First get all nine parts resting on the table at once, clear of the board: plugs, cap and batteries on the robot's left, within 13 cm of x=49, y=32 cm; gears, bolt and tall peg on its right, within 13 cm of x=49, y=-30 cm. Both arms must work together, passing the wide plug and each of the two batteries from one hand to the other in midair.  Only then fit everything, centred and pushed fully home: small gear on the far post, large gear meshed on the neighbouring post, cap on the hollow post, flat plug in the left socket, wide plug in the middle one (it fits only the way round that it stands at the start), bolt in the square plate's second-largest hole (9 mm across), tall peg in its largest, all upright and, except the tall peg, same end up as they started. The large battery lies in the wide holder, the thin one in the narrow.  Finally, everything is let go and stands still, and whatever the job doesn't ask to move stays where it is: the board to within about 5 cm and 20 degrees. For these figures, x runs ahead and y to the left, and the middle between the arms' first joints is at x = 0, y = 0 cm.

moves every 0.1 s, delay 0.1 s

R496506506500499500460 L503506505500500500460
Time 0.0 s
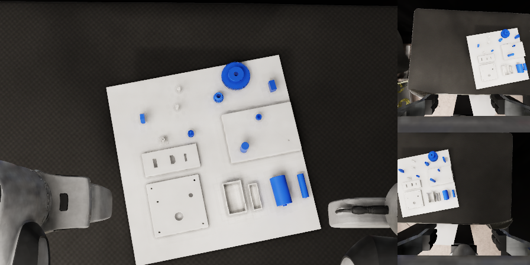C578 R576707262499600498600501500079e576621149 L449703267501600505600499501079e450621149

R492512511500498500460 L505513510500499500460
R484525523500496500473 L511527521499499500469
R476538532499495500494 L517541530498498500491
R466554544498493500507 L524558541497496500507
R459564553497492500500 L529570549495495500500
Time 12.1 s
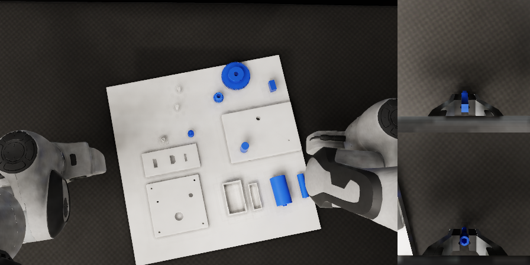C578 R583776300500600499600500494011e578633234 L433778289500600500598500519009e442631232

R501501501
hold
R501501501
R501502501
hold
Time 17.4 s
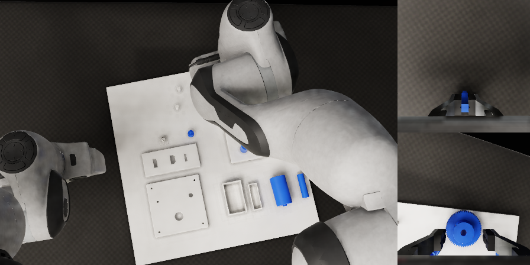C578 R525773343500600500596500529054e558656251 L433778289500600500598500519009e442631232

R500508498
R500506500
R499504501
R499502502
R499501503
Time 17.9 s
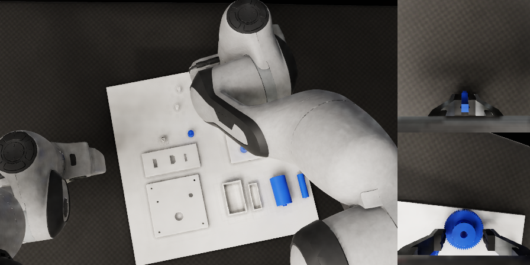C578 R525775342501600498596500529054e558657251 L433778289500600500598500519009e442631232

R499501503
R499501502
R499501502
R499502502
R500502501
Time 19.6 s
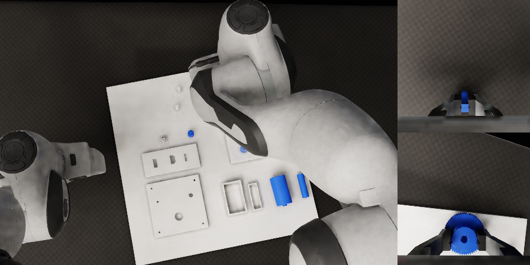C578 R525776343500600500596500529033e558657251 L433778289500600500598500519009e442631232

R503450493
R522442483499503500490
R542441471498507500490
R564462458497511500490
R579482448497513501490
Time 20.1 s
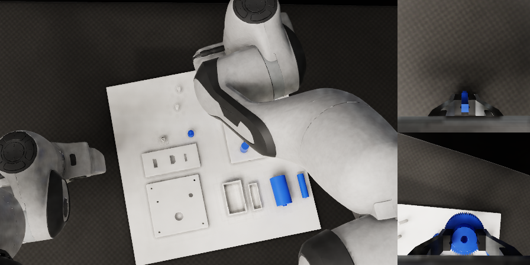C578 R530763344501600502596498527033e560650248 L433778289500600500598500519009e442631232

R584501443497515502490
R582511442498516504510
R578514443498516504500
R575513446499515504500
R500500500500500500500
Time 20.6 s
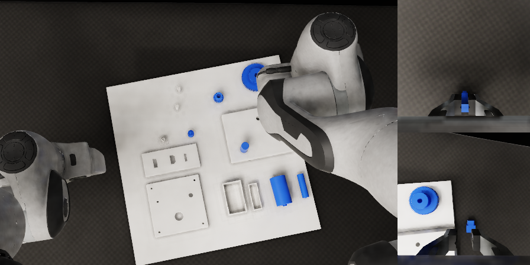C578 R562766331504600500600496508020e570641242 L433778289500600500598500519009e442631232

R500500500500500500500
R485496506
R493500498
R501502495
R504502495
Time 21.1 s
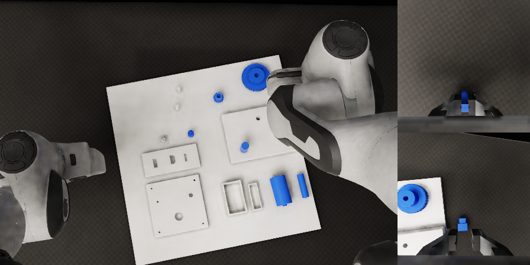C578 R564767331504600502600496507020e571640241 L433778289500600500598500519009e442631232

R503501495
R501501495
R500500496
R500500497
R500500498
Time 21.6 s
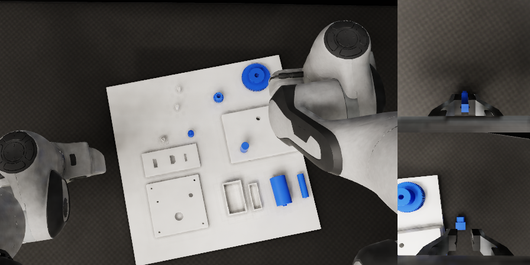C578 R565768330505600501600495506020e571641242 L433778289500600500598500519009e442631232

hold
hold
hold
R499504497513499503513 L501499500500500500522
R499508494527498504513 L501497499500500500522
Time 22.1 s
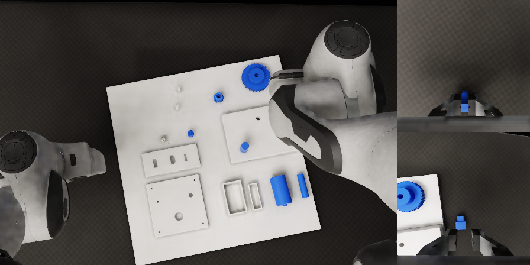C578 R565768330504600501600496506023e571641242 L433778288500600500598500519013e442631232

R500514489538497505507 L501496500500500500513
R502517480542497505500 L501495501
R502516479535497504500 L501486498
R500515483527497503500 L502479495
R498510491516496501500 L503460495
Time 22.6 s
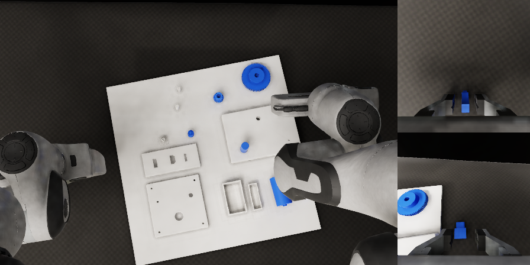C578 R566773328497590543600500506032e571643244 L433779288500600500598500519030e442631231

R496504498508496500500 L503442495
R496499503504497499500 L525432500501506500500
R496495504503497499500 L546429504501511500500
R496496504503497499500 L569447508501516500500
R496497503503497499500 L584468510500519501500
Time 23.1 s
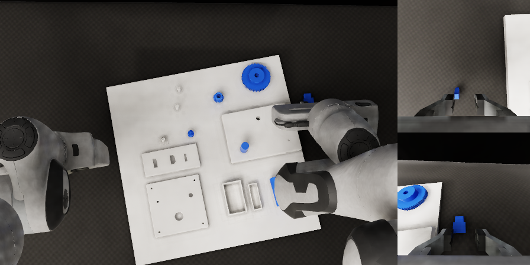C578 R566775326496586550600501506032e571647247 L439766292501600500599499512030e445626224

R495497503503497499500 L590488512499520501500
R495498503503497499500 L590500516499520501500
R495498503503497499500 L587506521499519501500
R495499503503497499500 L585510525499519501500
R495499503503497499500 L579513527498517501500
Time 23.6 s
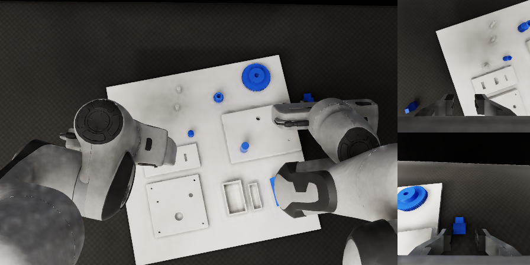C578 R566775327496586551600501506032e571647247 L472762299501600502599500483030e454625223

R495500503503497499500 L574514528498515501500
R495500503503497499500 L559516526498511501500
R495501504502497499500 L547516524499508501500
R495501504502497499500 L529515519499504501500
R495501503502497499500 L517513515
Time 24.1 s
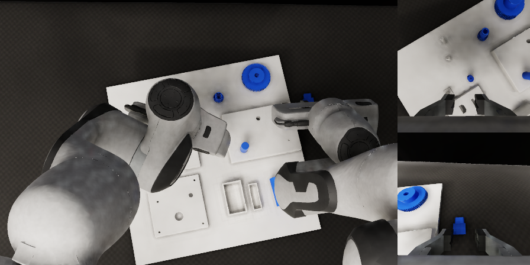C578 R566775327496586551600501506032e571647247 L496769308502600500593499464030e461634235

R495501503502497499500 L509506510
R495501503502497499500 L505499506
R496501503502497499500 L504493503
R497501502502498500500 L503490502
L503489501
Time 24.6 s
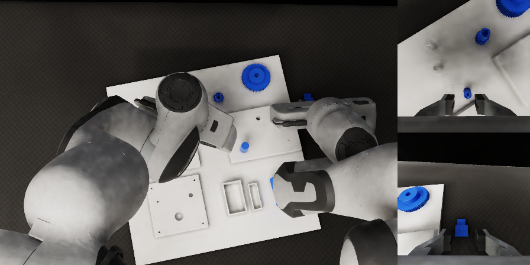C578 R565775327496585552600500508032e570647247 L499774311502600500593498463030e463640240

L503490500
L503492499
L501493498
L500495498
L498497498
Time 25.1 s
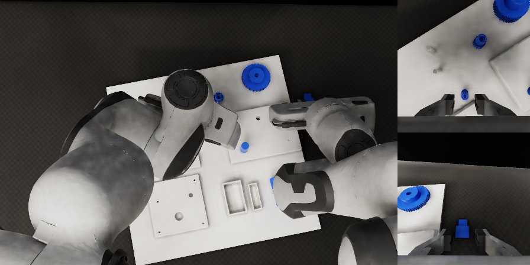C578 R565776328495585553600500509032e570648248 L500773312501600500593499464030e464639240

L498498498
L498498499
L499499499
hold
hold
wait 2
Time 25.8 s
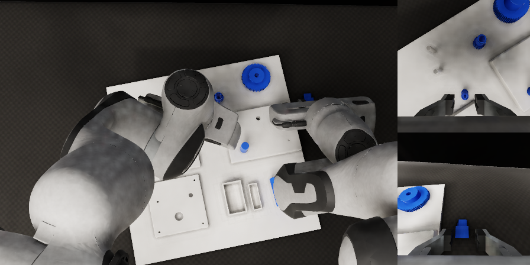C578 R565776328495585553600500509032e570648248 L500773312501600500593499464030e464639240

hold
hold
hold
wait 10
R500502501501499499500 L500506498
R500506503 L500512497
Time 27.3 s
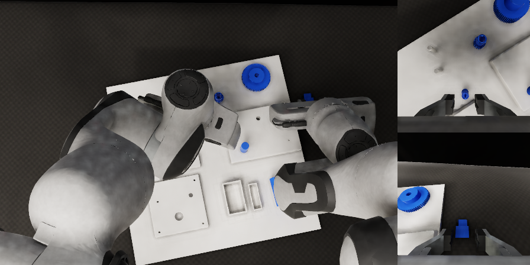C578 R565776328495585553600501508032e571648248 L500773312500600500593500464030e464639239

R500506503 L500515498
R500507503 L501518499
R500508503 L502516502
R500508504 L503515504
R500508504 L504514505
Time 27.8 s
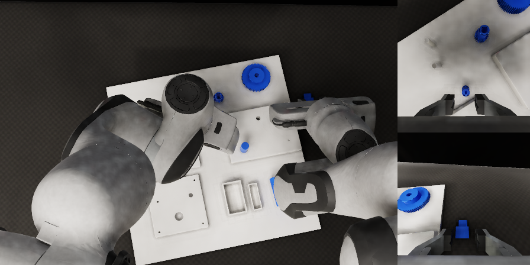C578 R565775328495585553600501508032e571648248 L499775310499600499593501464030e465639239

R500509504 L504513506
R500509504 L504512506
R500509505 L505512507
R500509505 L505512507
R500508505 L505512507
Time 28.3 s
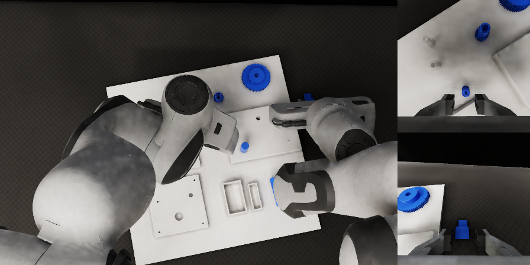C578 R565776328495585553600501508032e571649248 L499775310499600499593501464030e465640240

R500506503 L505513507
R500503502 L505513508
L504512507
R500498500 L503509507
R500497500 L502505505
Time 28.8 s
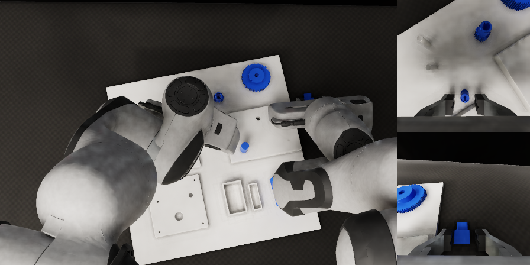C578 R565779329495584553600501509032e570651250 L500778310500600500593500464030e465641241

R500498499 L501501504
R500498499 L500497501
R500500500 L500500500
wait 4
R501500500500500500492 L500500499500500500485
R500500500500500500492 L500500499500500500485
R500500500500500500491 L501500499500500500491
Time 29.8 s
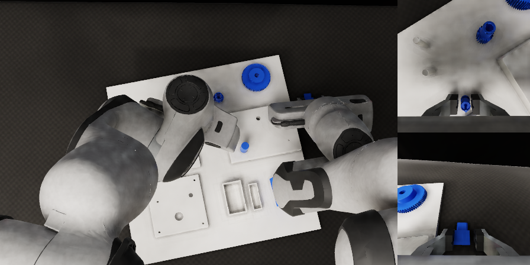C578 R565779329495584553600500510024e570651250 L500779312500600500593500464016e465643243

L502500498
R500500500500500500492 L500492495500500500494
R500500500500500500492 L499484492500500500495
R500492497500500500493 L499463491
R500483493 L498443491
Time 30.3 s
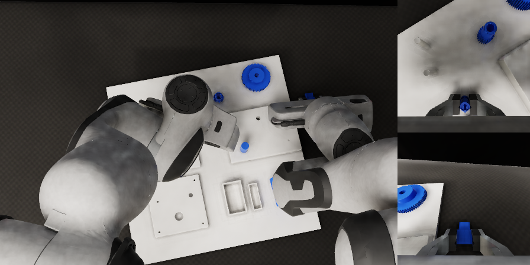C578 R565779329495584553600500510020e570650249 L500779312500600500593500464012e465642242

R504470490493501501490 L477430485499495500490
R508457487487502502490 L455424478498490500490
R515458480475505503490 L427444469498485500490
R520462475466506505490 L410468462498482499490
R525471471461508506490 L402490457498480499490
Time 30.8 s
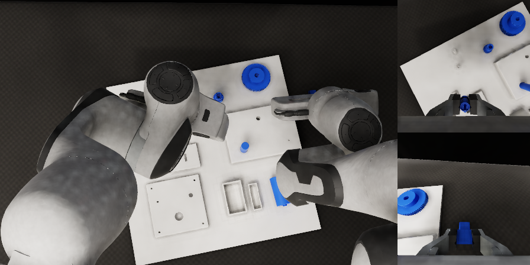C578 R566772329496591540600502507020e574644244 L490761312499600502596501474012e460632232

R527479473460508506490 L403504457498480498490
R526488477461507505490 L407509459499480498490
R522495480461507506490 L410509461499480498490
R517499483460507507490 L412508463500480498490
R515502486460507508490 L413506465500480498490
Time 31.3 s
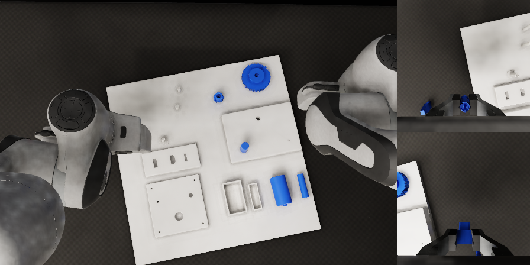C578 R578765318494599489600505494020e585637237 L453766300498600499600502501012e449627226

R516506489460508508490 L419509469501482498490
R519509490460509508490 L425514473501483498490
R521511492459510508490 L443521481500487498490
R522512493459511507490 L459529489500491498490
R520515497462511506490 L479530497500495498490
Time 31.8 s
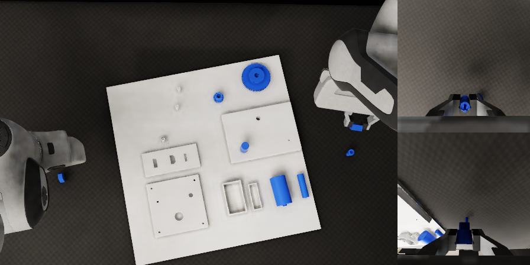C578 R585764311487580441599504484020e589649247 L423771291498600500597502524012e440628227

R518518502465510506490 L491529503500498498490
R511522508476508504490 L498520505
R505525514486506503490 L499512504
R501520515494505502490 L500504503
R499512513496504501490 L500500501
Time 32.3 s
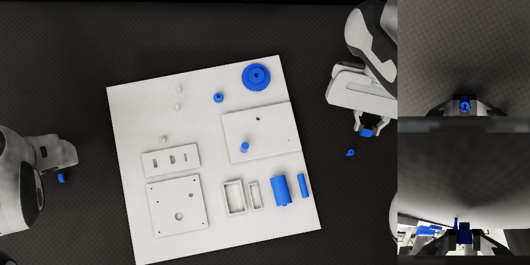C578 R591773310480556419597502477020e593673258 L419780291498600500596502527012e437634234

R498502510498503500490
R497496507498503500490
R497494505498503500490 L500499498
R497494503498503500490 L500500499
R498495502498503500490
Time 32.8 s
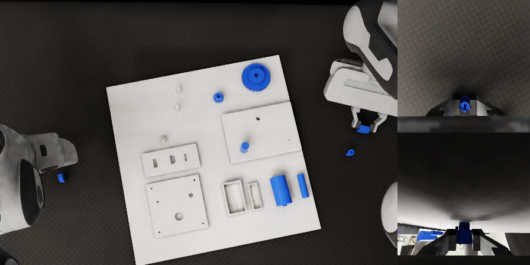C578 R591776313479555419597502476020e593680260 L419780292499600500596501527012e436634234

R498497501497503500490
R499498501498503500490 L500501499
R499500502
R500502502
R501502501 L499501500
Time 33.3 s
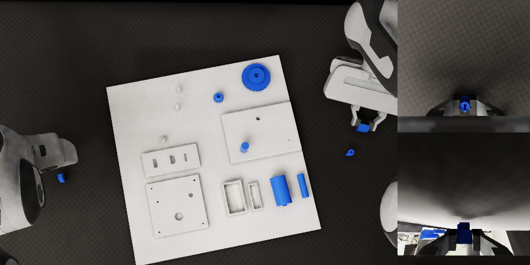C578 R591775313477554419596501474020e593681260 L419780292499600500596501526012e436634234

L499502500
L499502500
R501500500 L499502501
L499502501
R501500500 L499501502
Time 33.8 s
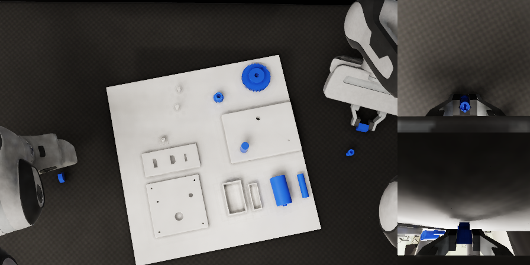C578 R591776313477554419596501473020e593682260 L418781292500600500596500527012e436635234

R501501500
R501502500
R502502500
R502502501
R501502501
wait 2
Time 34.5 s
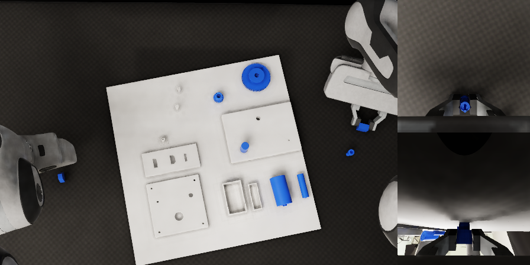C578 R591776314477554419596501473020e593682260 L418781292500600500596500527012e436635235

hold
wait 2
L500500500500500500521
L500500500500500500521
R500501500 L500500500500500500519
R500500500 L500500500
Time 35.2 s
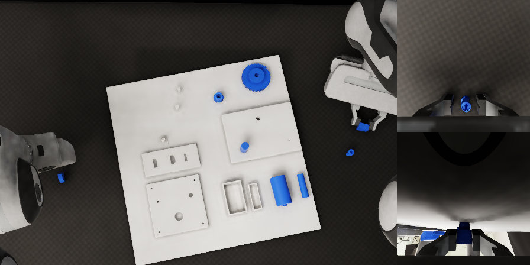C578 R591776314477554419596501473020e593683260 L418781292500600500596500527034e436635234

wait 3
L501493496
R500501500 L502486493
L502468493
L502450493
R500502501 L512433506492498497500
L522422517485496495500
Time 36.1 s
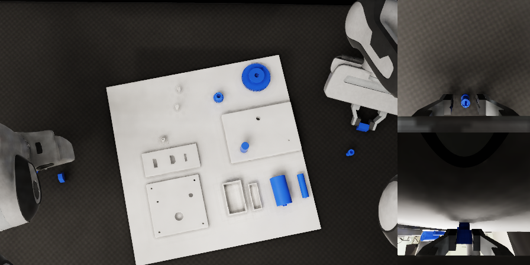C578 R591776314477554419596501473020e593683260 L418776293500600499596500527034e437633232

R500502501 L537430535475493492500
R500503501 L547445551469490490500
R500503501 L552467557467489490500
R500503501 L550488558467490491500
R500503501501500500524 L541508548473491494507
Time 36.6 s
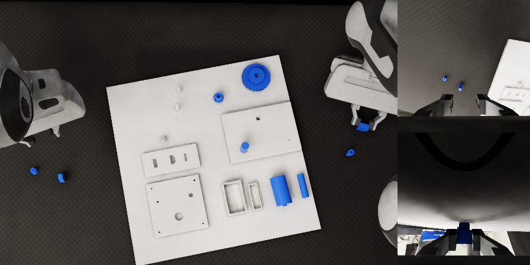C578 R591776314477553419596501473020e593683260 L433751305516593467594496534034e441630229

R500503501501500500524 L534518538479493497507
R500502501501500500519 L525519524486495500506
L519512513491496502500
R499488497 L511503507495497503500
R499477493 L504495503497497504500
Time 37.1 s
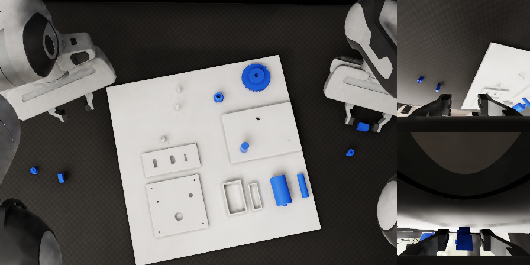C578 R591778314476553419596501473044e593683260 L446757317525582449592496539039e441644245

R499463492506494503500 L500492501498497504500
R499451491511489505500 L498492500499497504500
R500453488519480510500 L498494500499497504500
R502460484526472512500 L498495499498497504500
R504471478529467514500 L498496499498497504500
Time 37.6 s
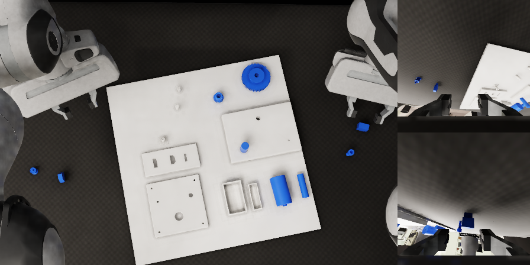C578 R591769318480565427598514486044e593671256 L447757318526582448592496539039e441646246

R504479472530464514500 L498496499498497504500
R505485469530464514500 L498496500498497504500
R505488468531463514500 L498497500498497504500
R505489468531463514500 L498497500499498504500
R505490469531463513500 L498498500499498504500
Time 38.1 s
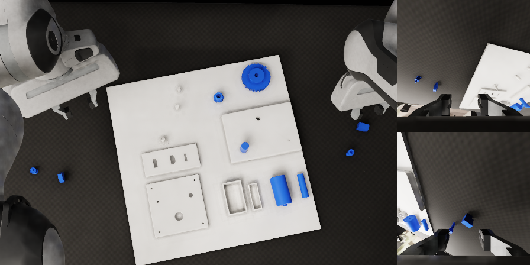C578 R591766318488586451590530531044e595650246 L447756318526582448591497541039e441646246

R505491470531464513500 L498499500499499503500
R505492471532464513500 L499500500
R503494472532464513500
R502496473532465513500
R501500476531466514500
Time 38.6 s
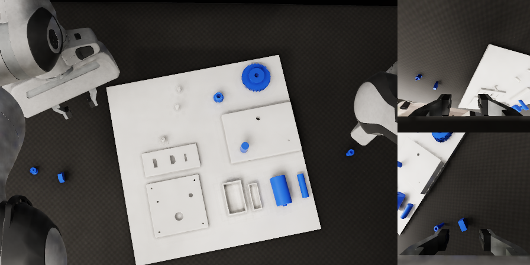C578 R593766316481597487560522577044e601639234 L447756318525582448590499543039e442646246

R500504479531466514500 L498501500
R500510484522474509500 L498501500
R498516490513483506500 L498501500
R495516494506491503500
R490513495503494502500
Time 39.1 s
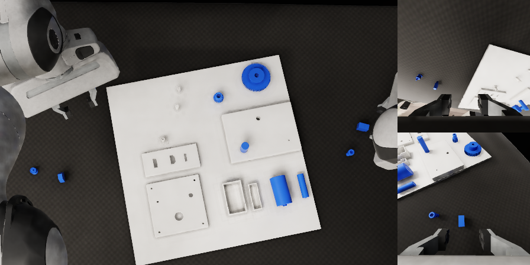C578 R596768314468594509531502595044e612638227 L447756318525582448590500543039e442646246

R490508496501495501500
R493505495501496500500
R495504495501496499500
R495504494500496499500
R495505493500496499500
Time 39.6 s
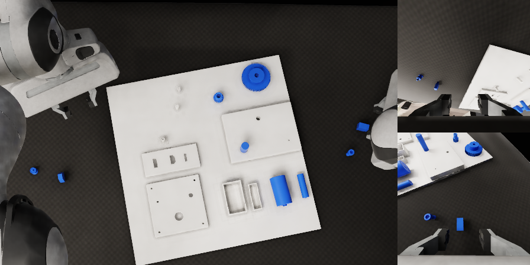C578 R595770315467594510530500595044e614640228 L447756318524582448591500542039e442646246

R495505493500496500500
R495506493500496500500
R496506494500497500500
R496505495
R498504496
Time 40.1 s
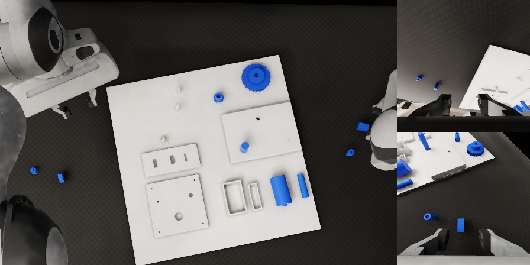C578 R594771314466594510528500596044e614641228 L447756318524582448591500542039e442646246

R498503496
R499503497
R499502497
R499502497
R499502497
R499502497
R499502497
R499502497
R500502497
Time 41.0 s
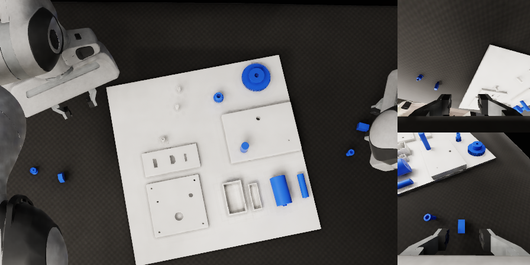C578 R594771314466594510527500596044e614641229 L447756318524582448591500542039e442646246

R500501497
R501501497
hold
hold
hold
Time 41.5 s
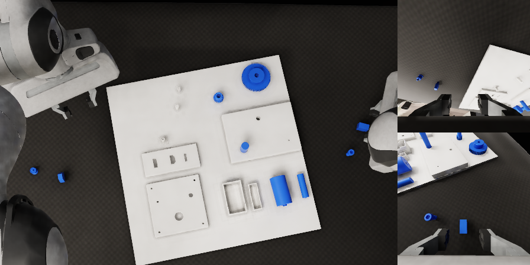C578 R594772313466594509527500596044e614641229 L447756318524582448591500542039e442646246

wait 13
R500504499
R499510498499502499500
R499513497
R498516496499503499500
R497514499
R497511501
R497509503
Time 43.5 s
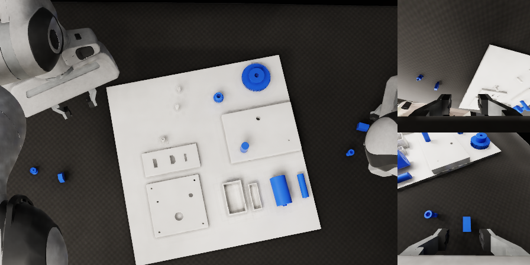C578 R594774312468594510528500596044e613642230 L447756318524582448591500542039e442646246

R497509504
R497509504
R497509504
R498508505
R500505505
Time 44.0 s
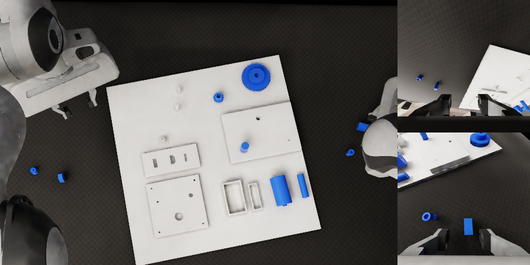C578 R593776312468594509529500596044e613643231 L447756318524582448591500542039e442646246

R501503505
R502501504
R501499502
R501499501
hold
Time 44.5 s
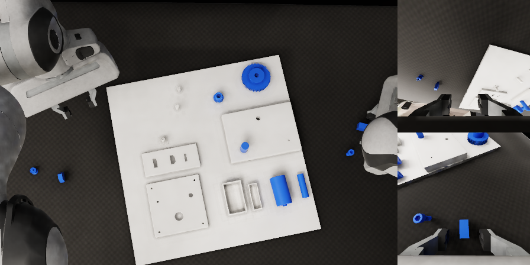C578 R593777313467594510530500595044e614645232 L447756318524582448591500542039e442646246

hold
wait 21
R500499499500500500482
R500499499500500500482
R500499499500500500484
R500499499500500500495
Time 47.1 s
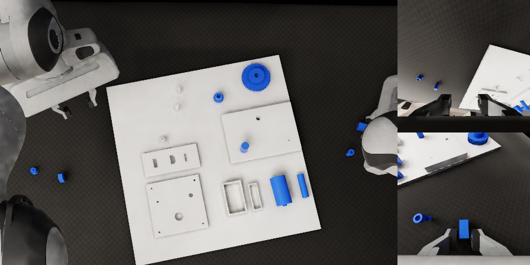C578 R593777313467594510530501595020e614645232 L447756318524582448591500542039e442646246

R500499499500500500489
hold
R499491496500500500495
R498483492500500500495
R489467492500502499500
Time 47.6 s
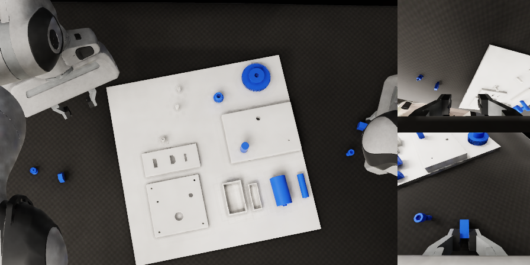C578 R594777313468594509530501596011e613643231 L447756318524582448591500542039e442646246

R480453492500504499490
R454454491498510498490 L508500500499499499500
R432460490497515497490 L516499501497498498500
R414472489496519495490 L532498502494495496500
R404481490497520494490 L546497503491493495500
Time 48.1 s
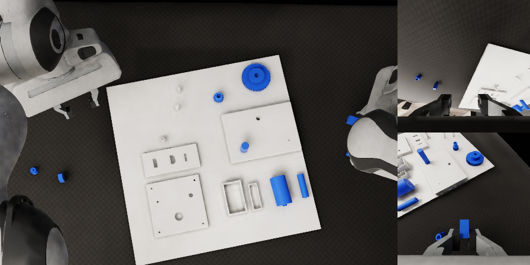C578 R581763313471595510538502593011e604635227 L449756318525581447591499541039e442646247

R402487492498522494490 L563496506488489494500
R407489493498522494490 L575496509486488493500
R412490494498522494490 L583497511484487492500
R415490496498522494490 L587498511483486492500
R419493499499520494490 L581501509484487493500
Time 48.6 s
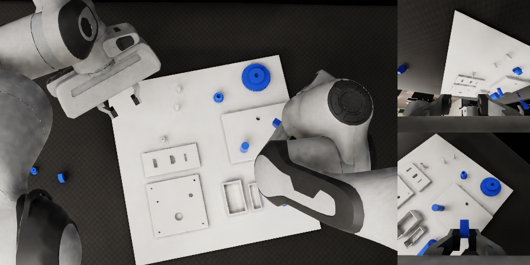C578 R543758309482598510561503579011e579629228 L473754318539570440585497552039e445651250

R422496502498518495490 L574503506485488493500
R436501503498513496490 L558505502488491495500
R448506505498510497490 L546506499491493496500
R464511506498506498490 L532506496493494498500
R475517507498504499490 L523506495495495499500
